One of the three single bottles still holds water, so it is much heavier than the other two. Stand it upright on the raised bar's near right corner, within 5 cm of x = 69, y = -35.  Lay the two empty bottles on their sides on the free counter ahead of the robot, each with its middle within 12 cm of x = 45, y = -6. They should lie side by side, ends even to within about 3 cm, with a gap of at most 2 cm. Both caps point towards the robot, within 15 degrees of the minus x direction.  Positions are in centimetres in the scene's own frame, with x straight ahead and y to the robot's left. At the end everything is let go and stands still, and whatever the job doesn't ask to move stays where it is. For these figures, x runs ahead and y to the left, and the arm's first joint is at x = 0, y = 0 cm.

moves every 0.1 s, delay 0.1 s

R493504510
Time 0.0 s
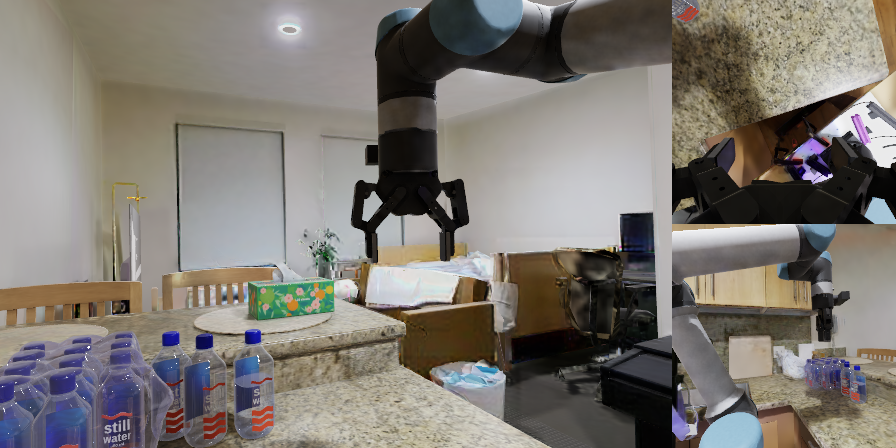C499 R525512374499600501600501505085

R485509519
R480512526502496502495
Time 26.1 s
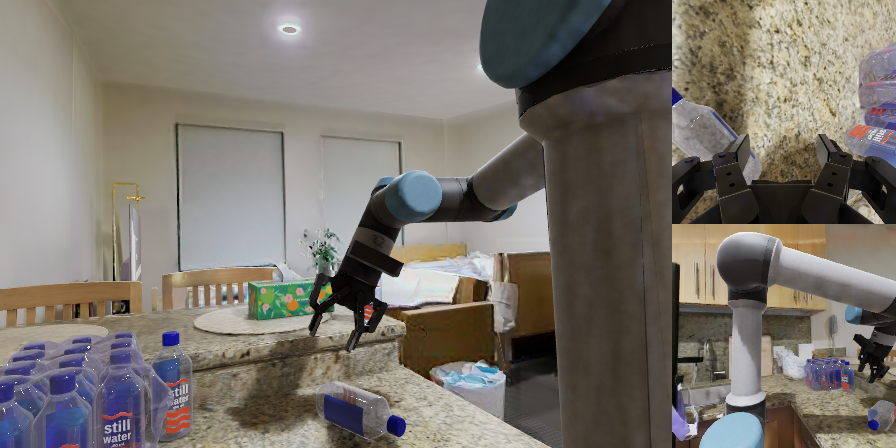C499 R493547420456587475411455498060

R445482515472517496500
R444485516472517497500
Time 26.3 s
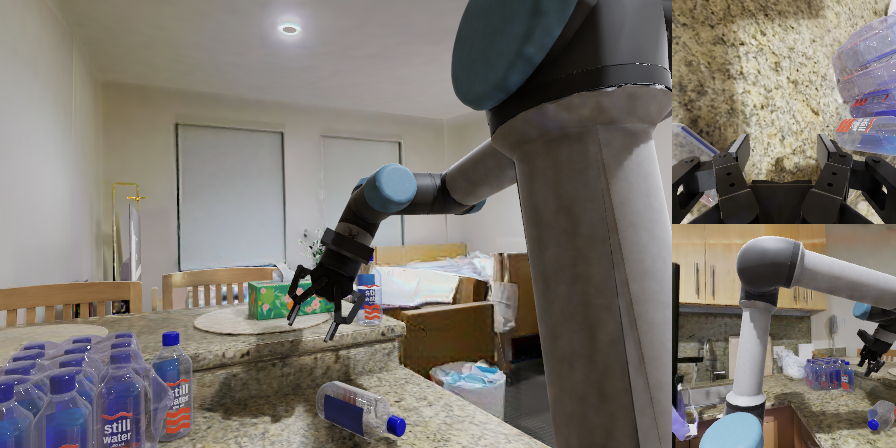C499 R483543423455582465411458516060

R444487515472517497500
R444491515472518497500
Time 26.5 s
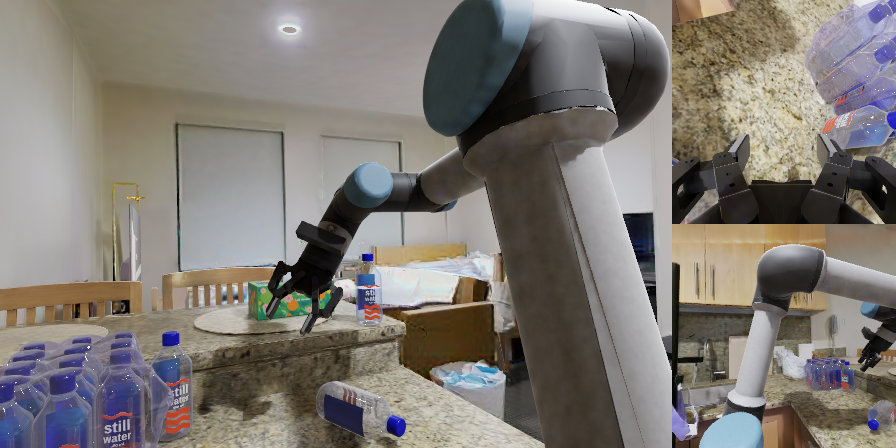C499 R473541426452576456413464533060

R443493516472517496500
R443496516472517496500
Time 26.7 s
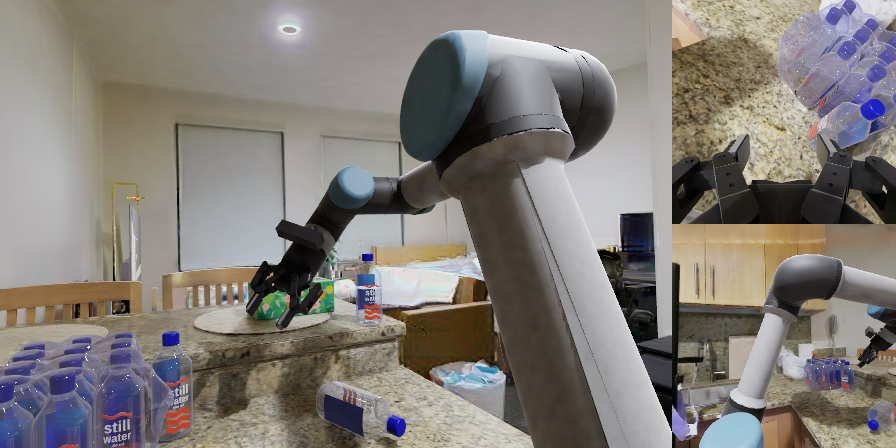C499 R463539428449569448416474548060

R442497516472517497500
R447501515475515497500
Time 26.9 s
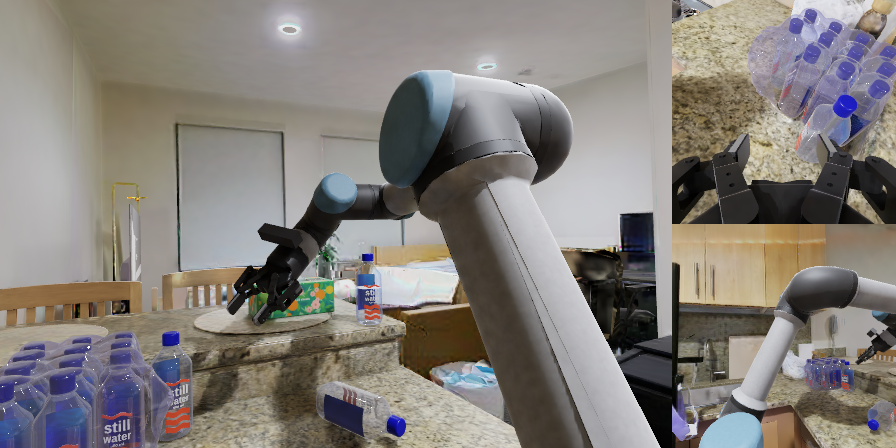C499 R452539431445560443422485560060

R451502514479513498500
R462503511487508498500
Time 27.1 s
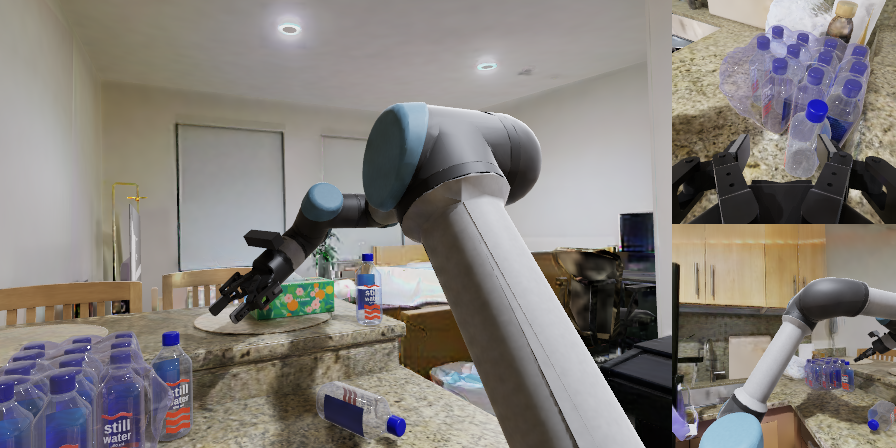C499 R443539434441553439427496568060

R468503509493505499500
R483502505
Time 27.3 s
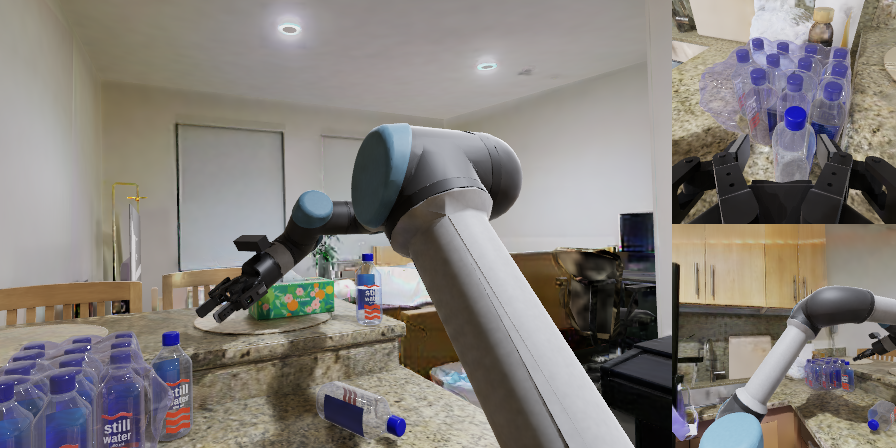C499 R437540435439550439430501571060

R492501503
hold
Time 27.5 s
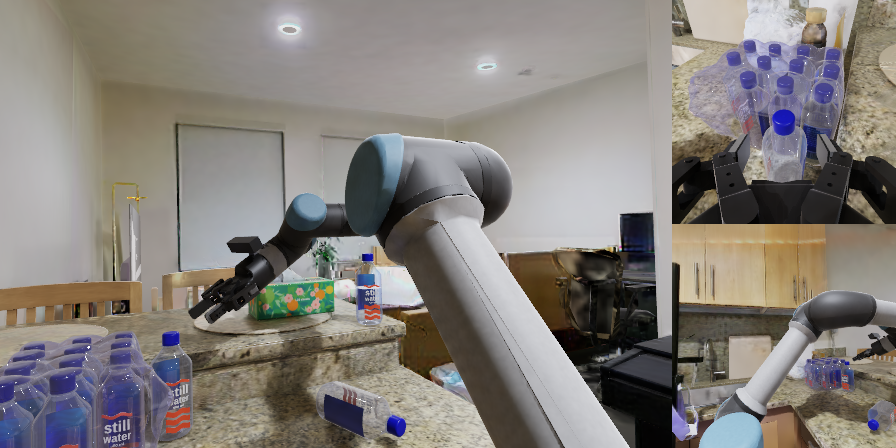C499 R435540436439550439430501571060

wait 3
R492506492
R484513484
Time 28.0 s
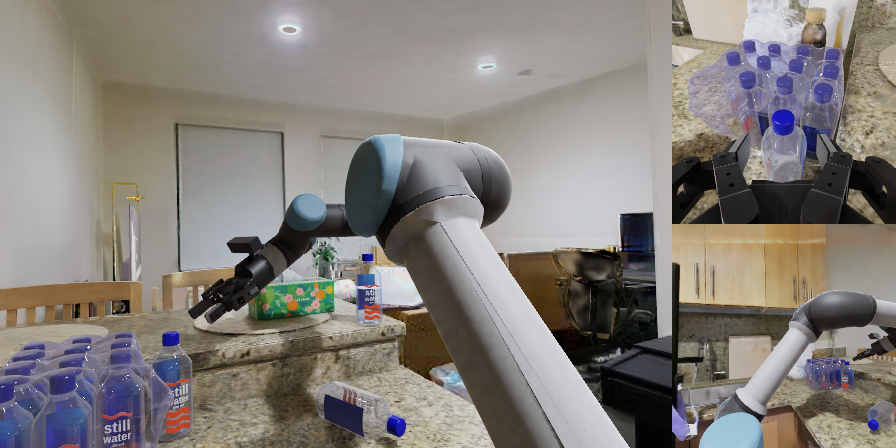C499 R435540436438550439430501571060

R477519475
R474520473
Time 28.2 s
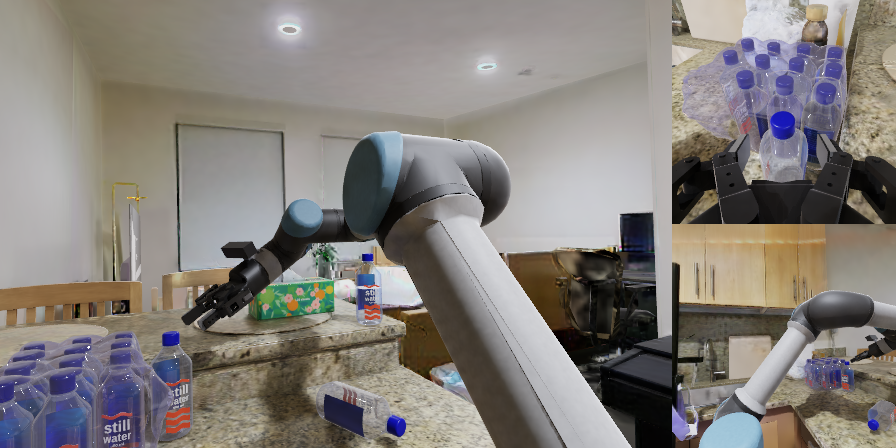C499 R431544432439550439430501571060

R478515476500500501489
R483510482500500501489
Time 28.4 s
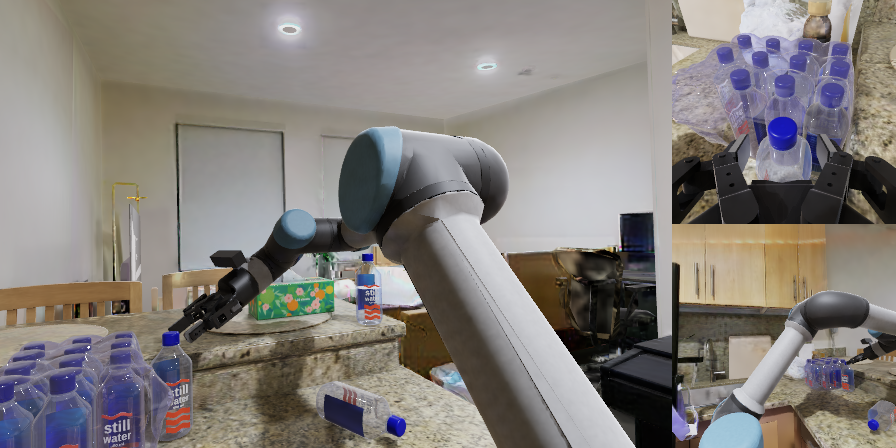C499 R426548427438550439430501571058

R493503491501500500460
R497500495501500500460
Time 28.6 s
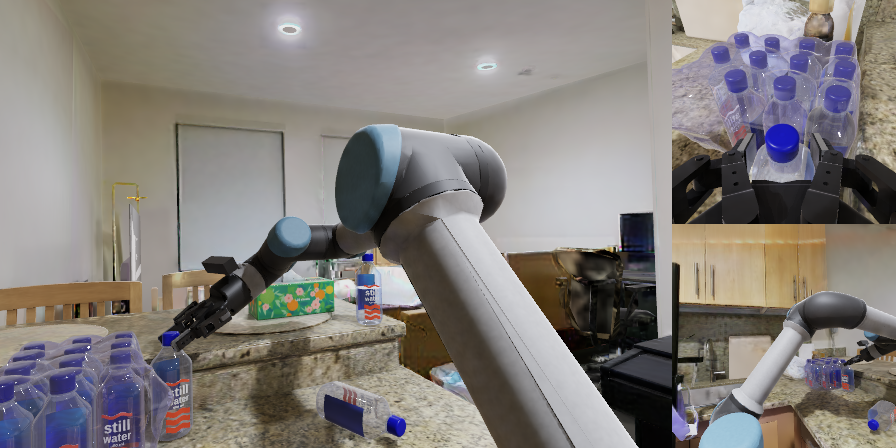C499 R424550425438549439430501571047

R500497498501500500460
R500497498500500500467
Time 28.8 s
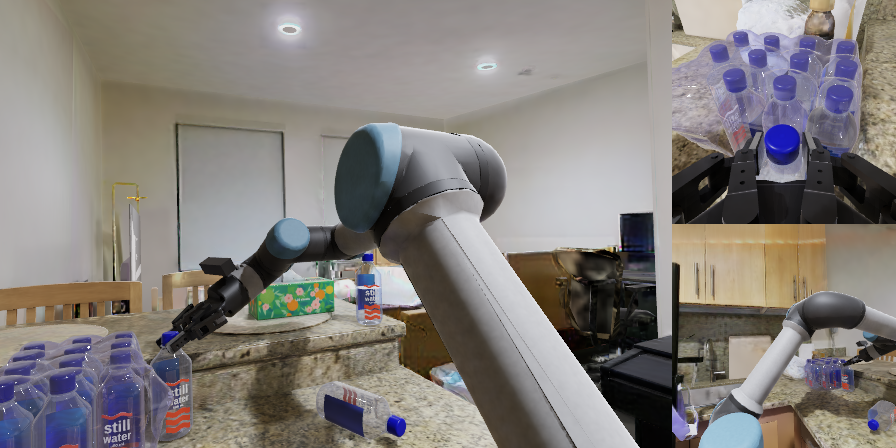C499 R424550425438550439430501571033

R500496499500500500467
R501496499500499500467
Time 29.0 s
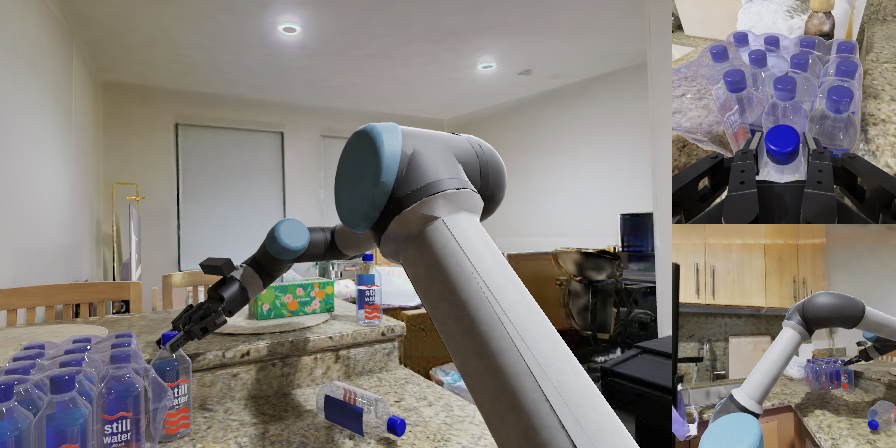C499 R424550425438550439430501571033

R500489500
R500483500
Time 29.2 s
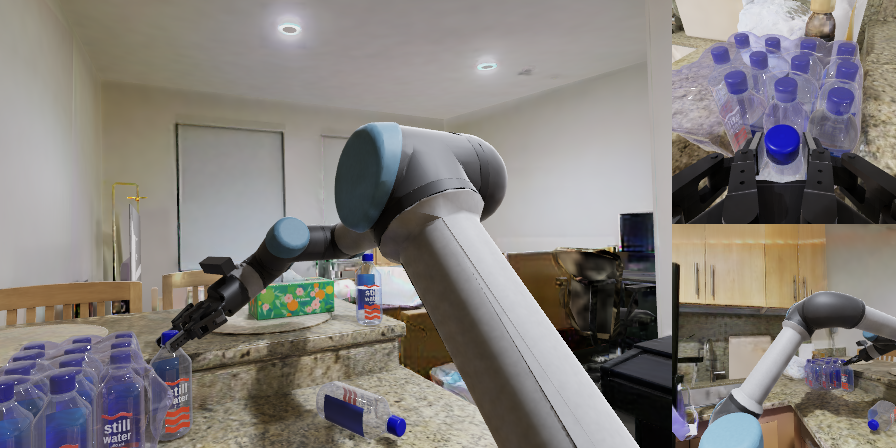C499 R424548424439550438429501571033

R500480500
R500480500
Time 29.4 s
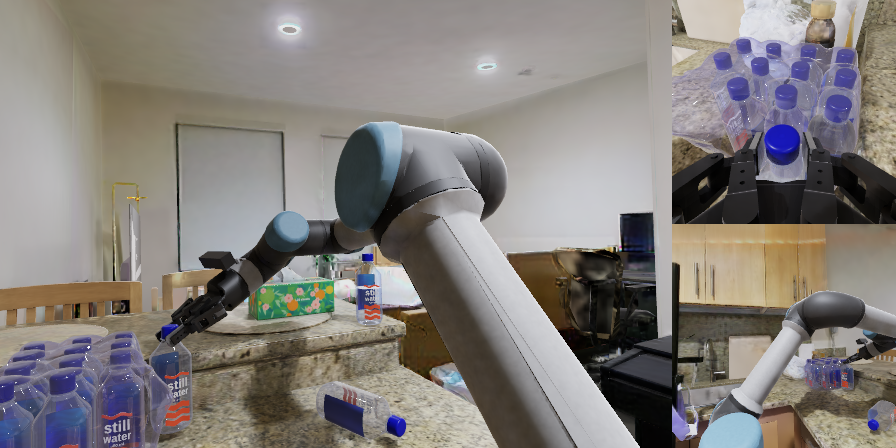C499 R424545425439550438429501571033

R500486500
R500493500
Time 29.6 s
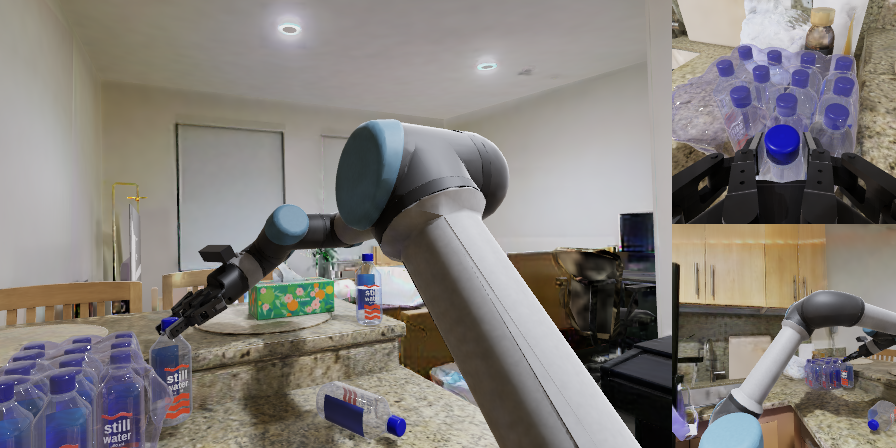C499 R424542425439550438429501571033

hold
hold
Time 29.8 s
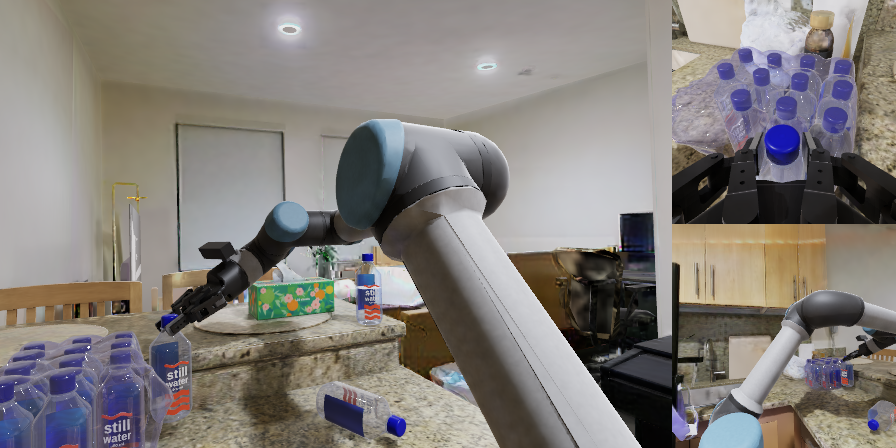C499 R424542425439550438429501571033

hold
R511498497
R522498493501500500490
R535499490508495500490
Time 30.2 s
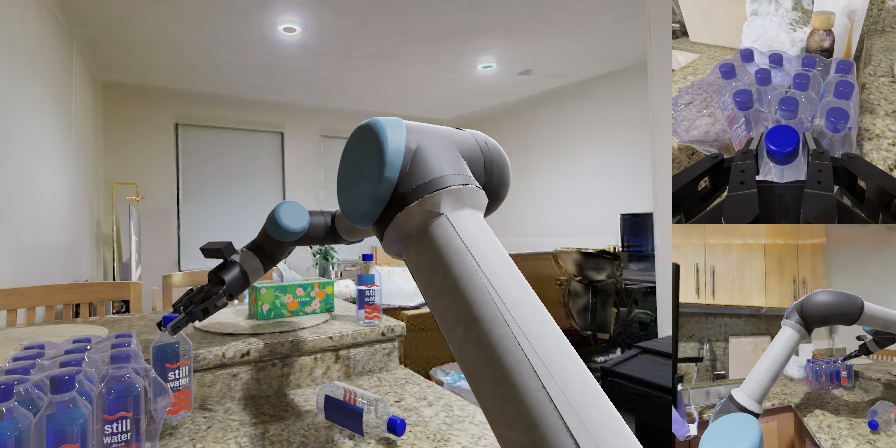C499 R427541423439550438429501571033

R540500489514491500490
R545501488521485500490
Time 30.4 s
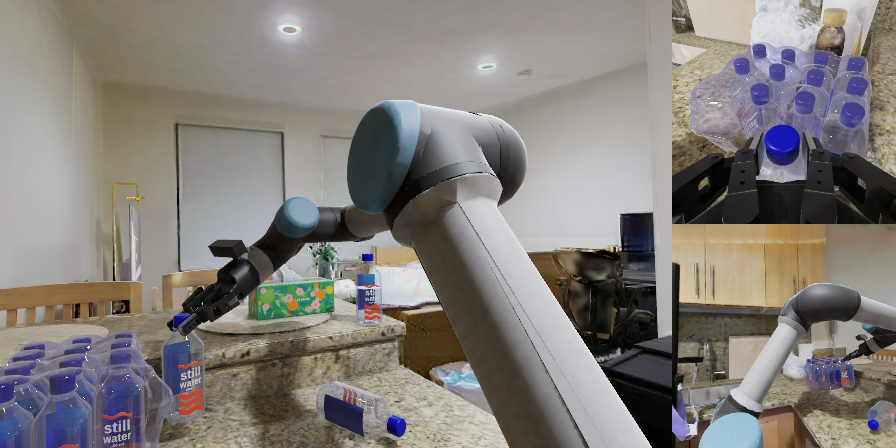C499 R434541421442555440426495567033

R547501487524483500490
R549503487526481500490
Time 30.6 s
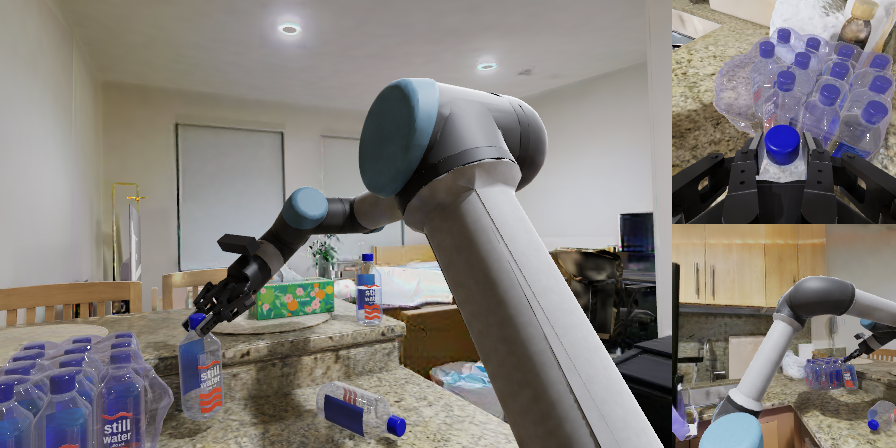C499 R443541419448563442419486557033

R549504487527481500490
R549506487527481500490
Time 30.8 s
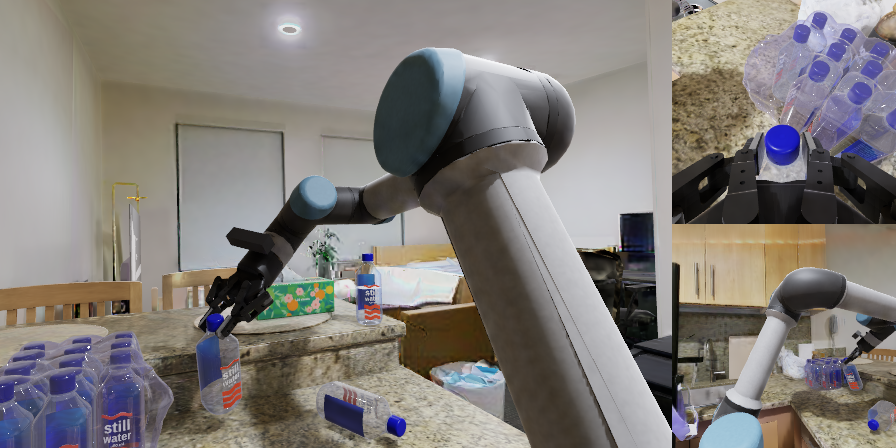C499 R452542416455573448413477544033

R549507487527481500490
R549510488527481500490
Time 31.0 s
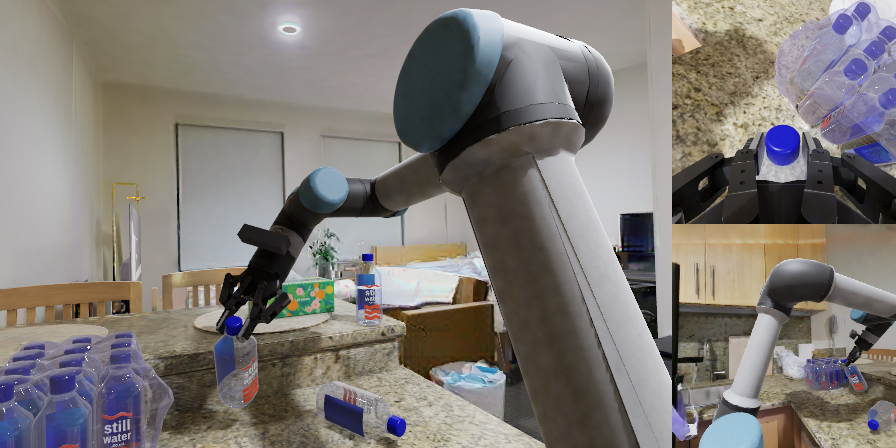C499 R460543414461581456409471528033

R548511488527481500490
R547514488527481500490
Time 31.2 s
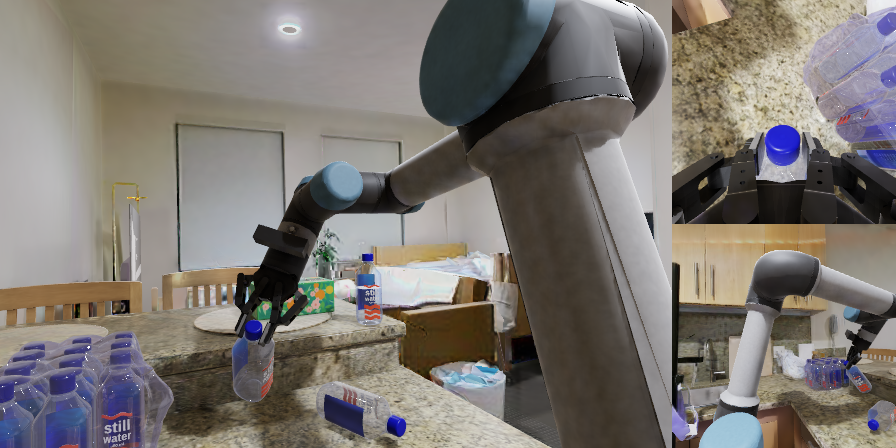C499 R469545412465588467406467511033

R547515488526481500490
R546517489527481500490
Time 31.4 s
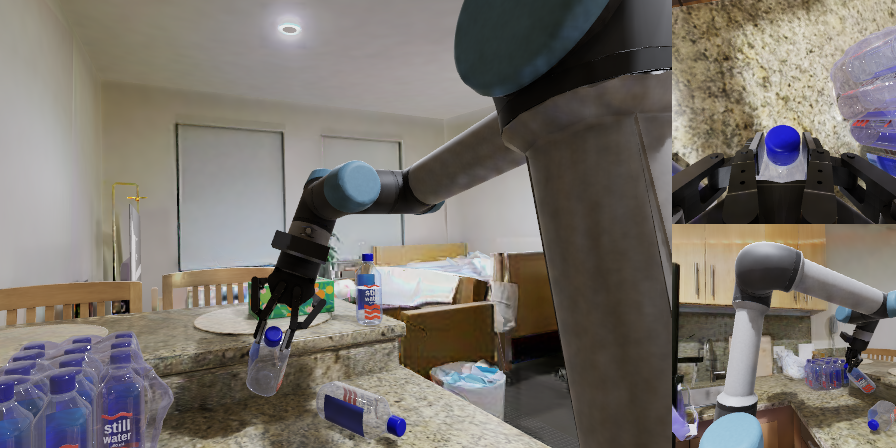C499 R478548409469592478406467494033

R546519489527481500490
R544522489527481499490
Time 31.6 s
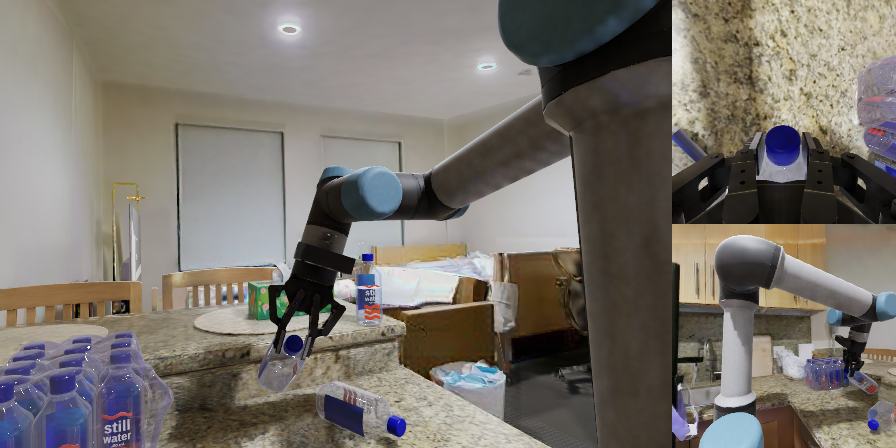C499 R486551407470595491408469477033

R543523489526482499490
R542526490527481499490
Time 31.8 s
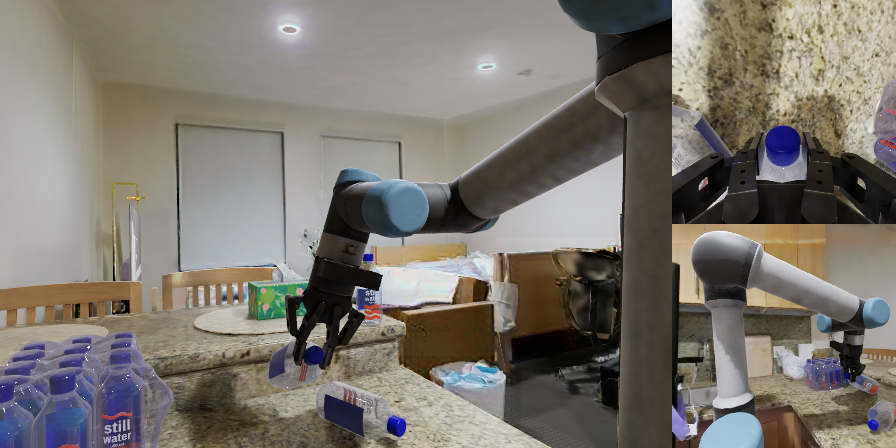C499 R494555405471596504411475461033

R541526490527481500490
R536530491526482500490
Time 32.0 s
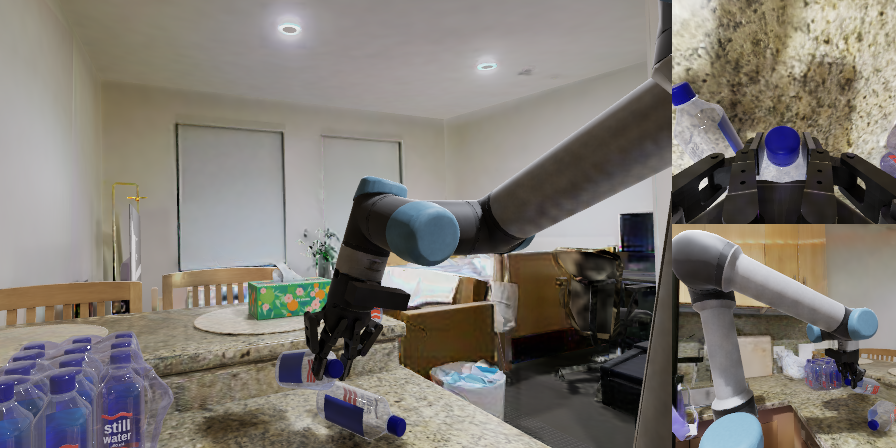C499 R501559403470594517417483447032

R532531492524483500490
R523539494518487500490
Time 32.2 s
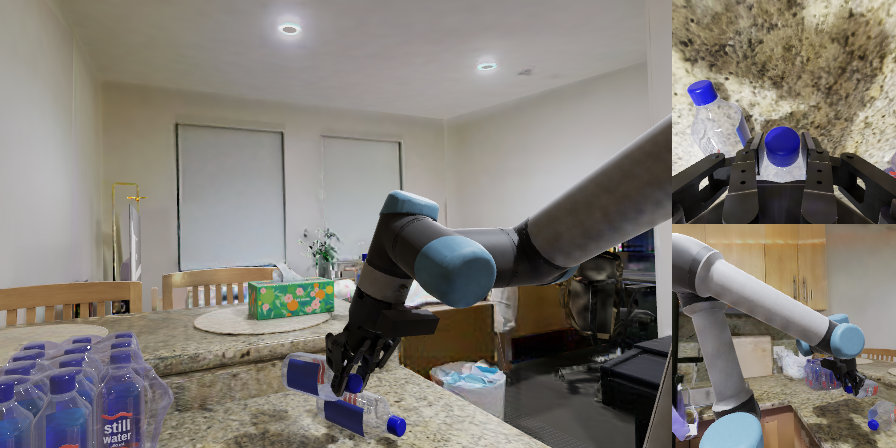C499 R507565402467590528423492436032

R518544495512491500490
R508544498505496500490
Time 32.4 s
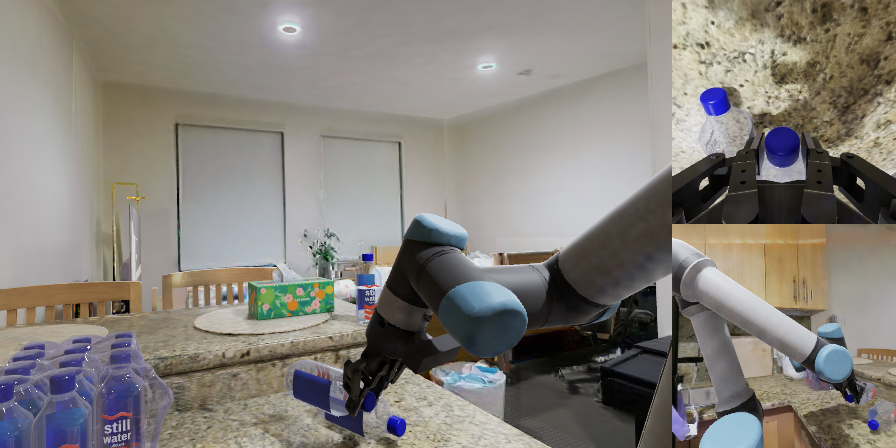C499 R510572401465587534428498431032

R504540499
R500529500
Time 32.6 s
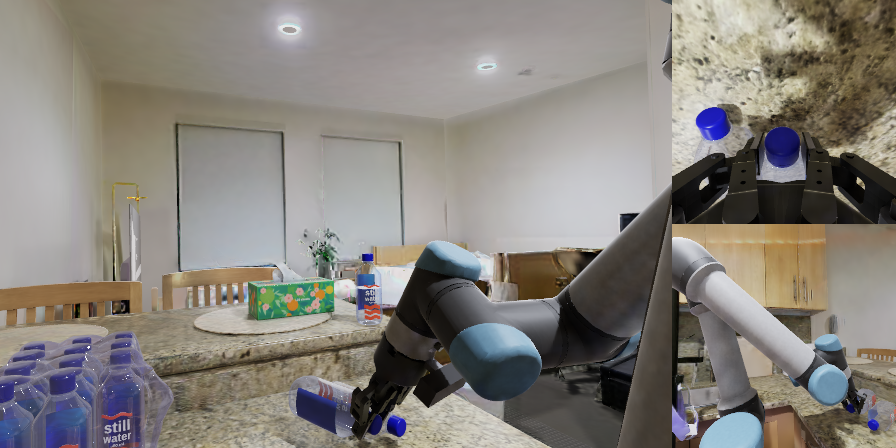C499 R511579401465587535429500430032

R501521499
R501510499
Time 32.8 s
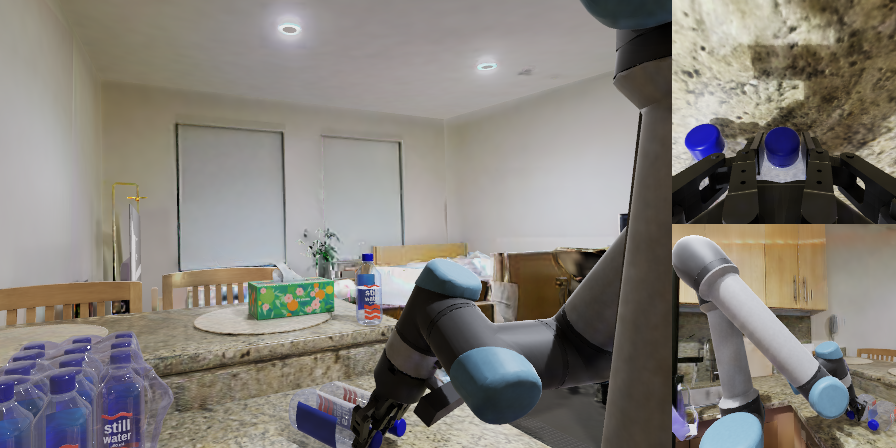C499 R511583401465587535429500430032

R501506499
R500502499499500500528
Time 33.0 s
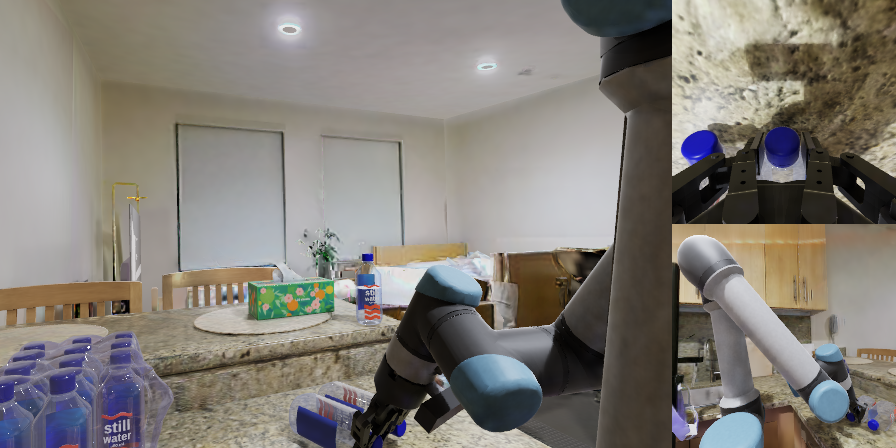C499 R511584401465587535429500430032

R500502499499500500528
R500502500500500500528
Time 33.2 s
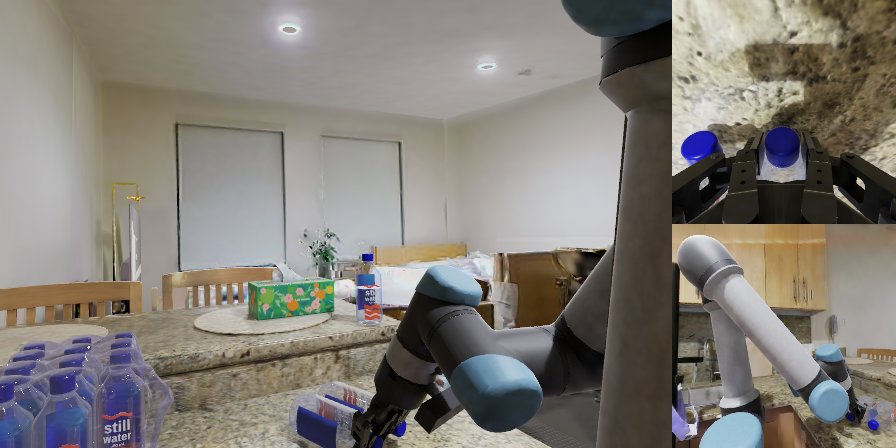C499 R511584401465587535429499430040

R500501500500500500519
R500501500500500500507
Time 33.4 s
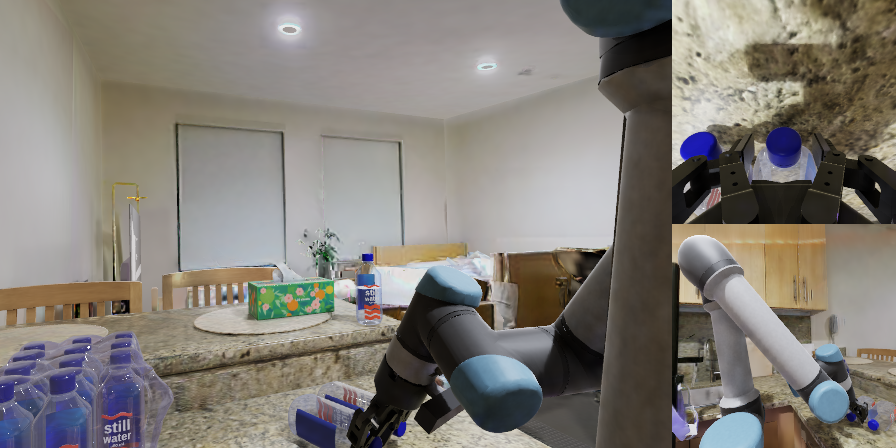C499 R511584401465587535429500430060

hold
hold
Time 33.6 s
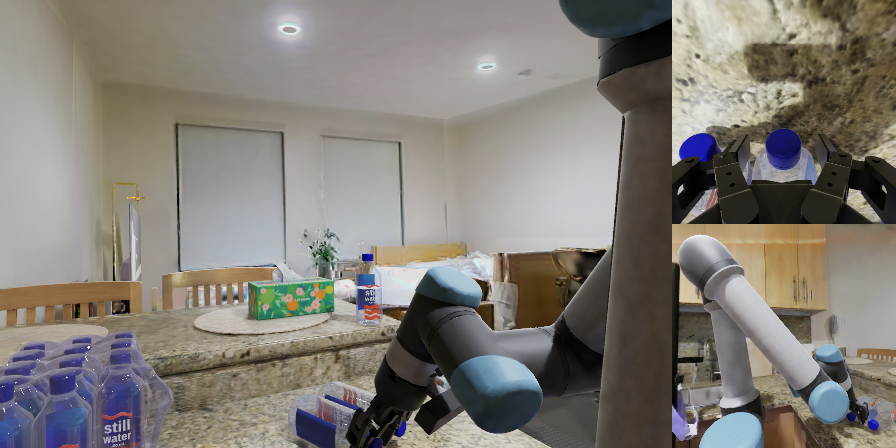C499 R511585401465587535429499430059

hold
R500487500
R500474500
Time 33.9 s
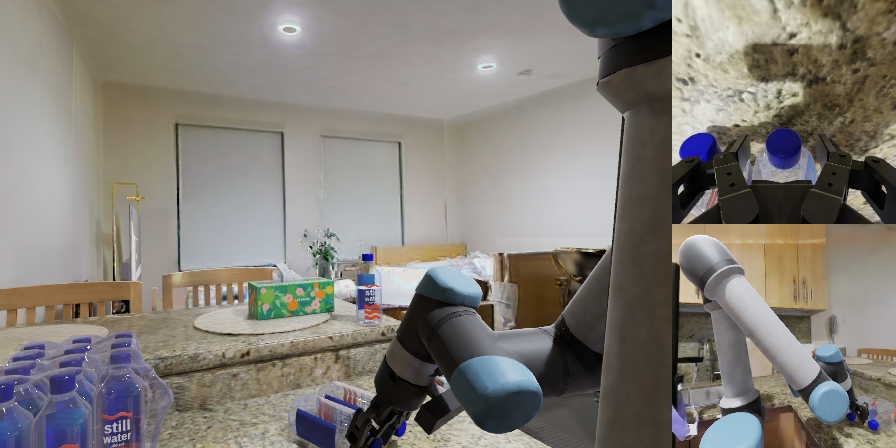C499 R511584400465587535429499430059

R500455501
R500447501
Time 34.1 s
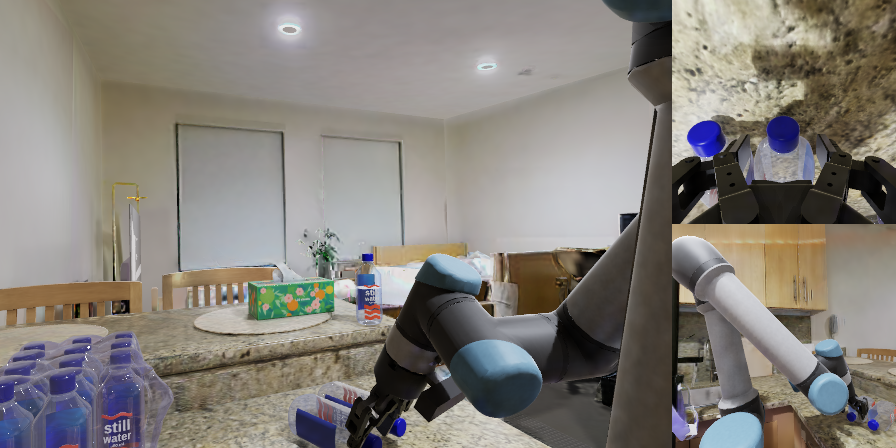C499 R511577400465587534429499430059

R500450501
R500461501
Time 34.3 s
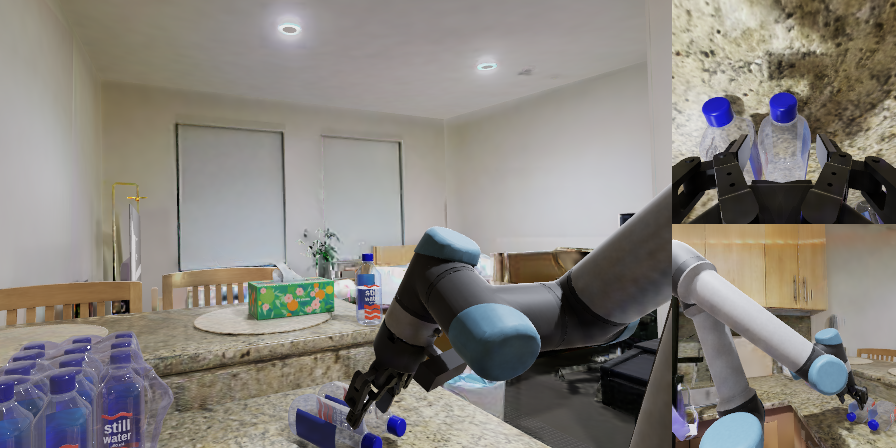C499 R511567400465587535429499430059

R500480501
R500491501
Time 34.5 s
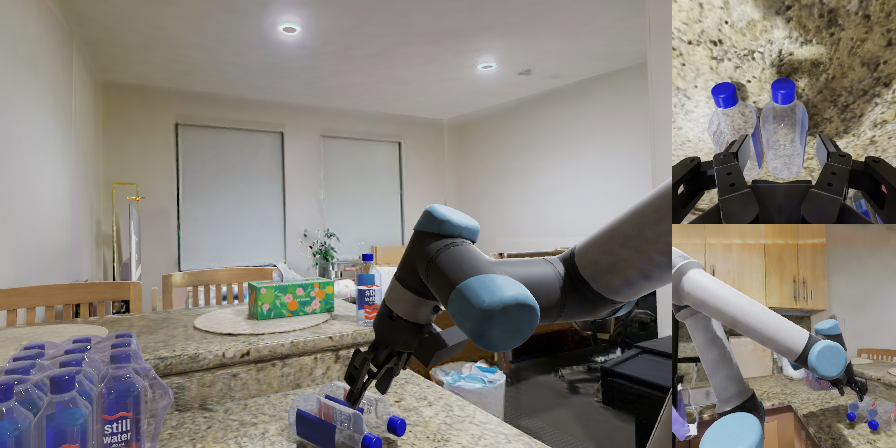C499 R511562401465587535429499430059

hold
hold
